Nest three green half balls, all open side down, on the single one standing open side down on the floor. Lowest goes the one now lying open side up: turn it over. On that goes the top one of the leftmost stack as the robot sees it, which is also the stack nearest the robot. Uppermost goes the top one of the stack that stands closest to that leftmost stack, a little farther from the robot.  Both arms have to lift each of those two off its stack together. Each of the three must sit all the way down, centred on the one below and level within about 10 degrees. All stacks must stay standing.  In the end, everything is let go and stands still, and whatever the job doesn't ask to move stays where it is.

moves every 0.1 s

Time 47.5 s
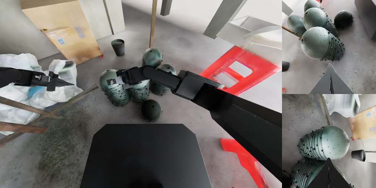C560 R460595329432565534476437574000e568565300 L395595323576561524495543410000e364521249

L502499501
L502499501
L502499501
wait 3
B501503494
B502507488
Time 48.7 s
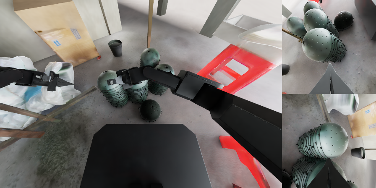C560 R462598329432565533476437574000e571568301 L398598323576561525495543410000e367523250

B503516480
B503516480
B503516480
B503516480
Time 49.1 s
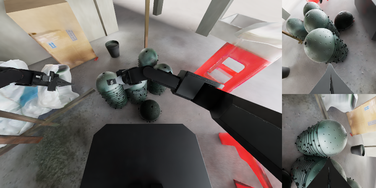C560 R463597328432565534477437574000e571567299 L398597323576561524494543410000e367522250

B503516480
B503516480
B503516480
B503516480
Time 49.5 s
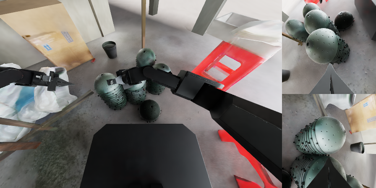C560 R463597328432565534477437574000e571567299 L398597323576561524494543410000e367522250

B503516480
B503516480
B503517480
B503517480
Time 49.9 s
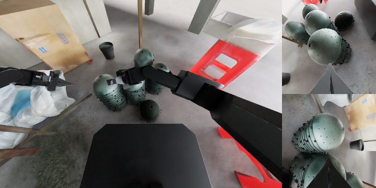C560 R463598327432565534477437574000e571568297 L398598322576561524494543410000e367523249

B503517480
B503516480
B503516480
B504516480
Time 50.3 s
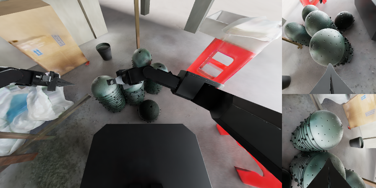C560 R464597328432565534477437574000e572567298 L399597322576561524494543410000e368522249

B504516480
B504516480
B504516480
B504516480
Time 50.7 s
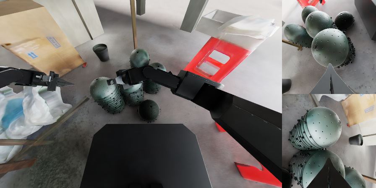C560 R465593332432565534477437574000e574562303 L401592327576561524494543410000e370518254

B504516480
B504516480
B504516480
B504516479
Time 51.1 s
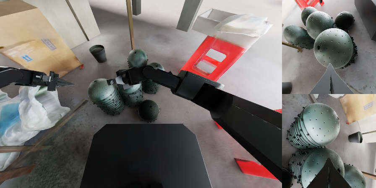C560 R465598328432565535478437574000e573568297 L400598323576561523493543410000e368524251

B504516479
B504516480
B504516480
B504516480
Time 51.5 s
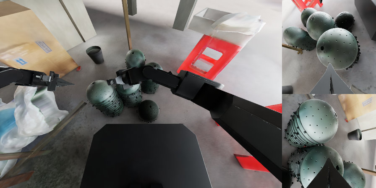C560 R464598328432565535478437574000e573568297 L400598323576561523493543410000e368524251

B504516480
B504516480
B504517480
B504517480
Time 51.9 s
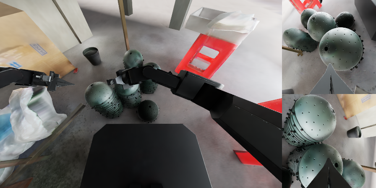C560 R466596332432565535477437574000e574566301 L401596327576561523493543410000e369521254

B504517480
B504516480
B504516480
B504516480
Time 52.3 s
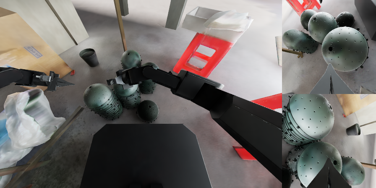C560 R463595330432565534477437574000e572565300 L399595325576561523493543410000e367520252

B504516480
B503513485
B502509491
B501505496
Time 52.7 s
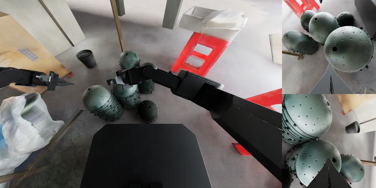C560 R465597328432565534477437574000e573567299 L400597323576561524494543410000e369522250

hold
hold
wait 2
R493499496 L489500493
R485500492501499500500 L478502487
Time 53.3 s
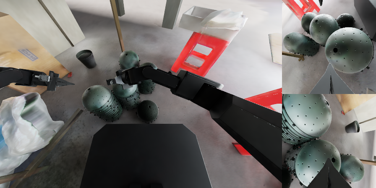C560 R464596328432564535477436573000e572567299 L400596323578559523493545411000e369522250

R478503488 L468516482498497501500
R478509486 L464525480497495502500
R487511490 L471523481496496502500
R490517491499499500500 L479525486496497502500
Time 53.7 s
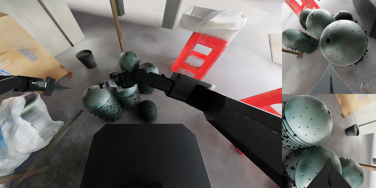C560 R456597325431563535477435572000e566569299 L392602319577558525495544410000e370524250

R491521493 L484531490498498502500
R491523491 L486536488496498502500
R492525490 L494539491496498501500
R494525495500499500500 L496539495497498500500
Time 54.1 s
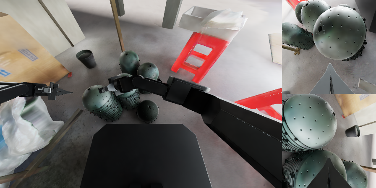C560 R453604323430562535477434571000e563572297 L388614317576560526496544410000e371529253

R497526496 L496537493496498500500
R500527496 L496534494497498500500
R500521497 L496528496
R500519497 L495527495497498501500
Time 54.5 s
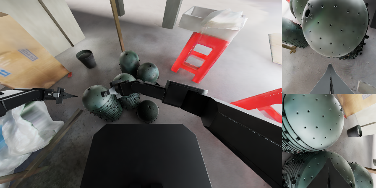C560 R452611323430562535477434571000e562574295 L388624317576560526497543410000e374537258

R500516497 L497521494497498501500
R500513496 L497516495
R500511497 L497514494
R500510497 L498514495
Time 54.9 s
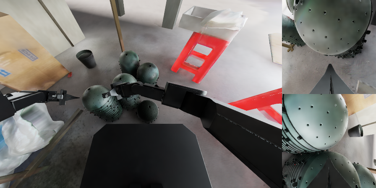C560 R452615323430562535477434571000e562575295 L388630317575561526498541409000e376541260

R501510497 L499513495
R500509496 L498512495
R500509497500499499500 L498511494
R500509497 L498512494
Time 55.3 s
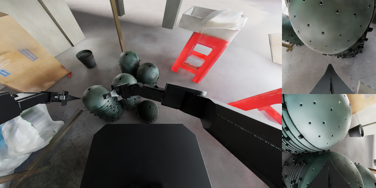C560 R452618323430562535476434571000e561576294 L388634317575561526498542409000e378544262

R500507497 L499510494
R500505497 L499507494
R500504496 L498504494
R500504496 L498503494
R500503496 L498503494
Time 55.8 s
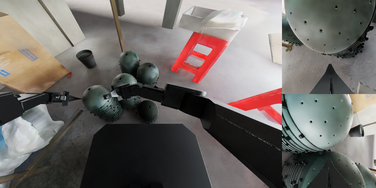C560 R452619323430563535476434571000e561576294 L388635317575561526499541409000e379545262

R500503497 L498503494
R500502498 L498502495
L498500497
hold
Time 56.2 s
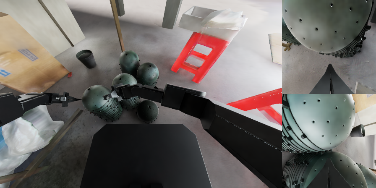C560 R452620322430563534475434571000e561576294 L388636316575561526499540408000e379545262

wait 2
R497504500 L504501499
R494510500 L508503500
R492514499 L513504500
R492515499 L517503501
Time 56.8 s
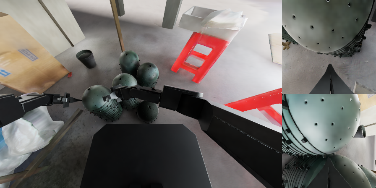C560 R449623322430563534475434571000e558577293 L388638315574562526499540408000e379546262

R492510500 L519499502
R492505501 L518496502
R492500500 L518494503
R492498499 L516494503
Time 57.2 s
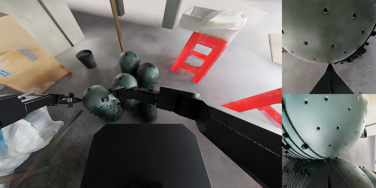C560 R447625322430563535476434571000e554578293 L394639316574562525498539408000e379546262

R490496495 L516493504
R488494492 L522492506501501497500
R485492489 L527491508501502497500
R481490485 L533491510502502496500
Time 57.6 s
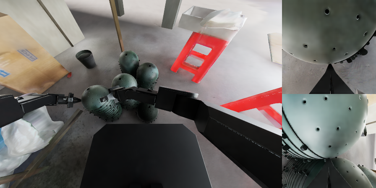C560 R446625322433564537476434571000e553577293 L393639315570566527500538407000e377544260

R479483484499498503500 L537485511502503495500
R477476483499497504500 L539479511502505493500
R475467484499497504500 L540470513503506492500
R471456483499496506500 L539462517504506492500
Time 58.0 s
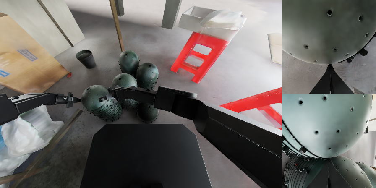C560 R446624322437567539475435572000e552577293 L393637314568569526500534406000e376541258

R468445484500494508500 L539452519505506491500
R467440484500494508500 L541448521506506490500
R469435484501494507500 L545441523508508490500
R471432483502493507500 L548437523508509491500
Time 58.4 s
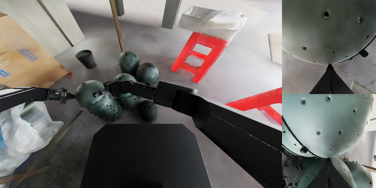C560 R444613324438568539475435572000e551574296 L392626316566570526501534406000e372533255

R472447482501492508500 L550451520508509490500
R482449481502491508500 L558449517509511490500
R485463477500492506500 L560463512507511490500
R493452481502491506500e506482512 L566446515510513489500
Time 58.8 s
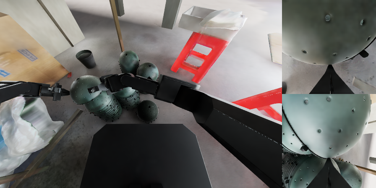C560 R444600323436566538473434570000e553569299 L392615317564572528500537407000e370526250

R492465482501492505500e503484510 L564456515508512489500
R489474484502493505500 L562462515508512488500
R492484480501493504500 L563471511507512489500
R498487476500492503500 L567470508507513490500
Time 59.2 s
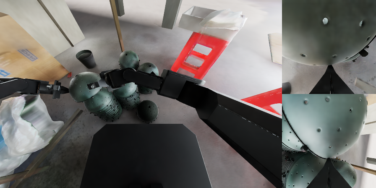C560 R447594325434564539473431567000e556565302 L396610318564571528497539408000e369524248

R496487477500492503500 L565470508507512489500
R494487478499493503500 L563468509507512489500e501504501
R493486478500493503500 L562467510508512489500
R494486478500492504500 L564468509508513489500
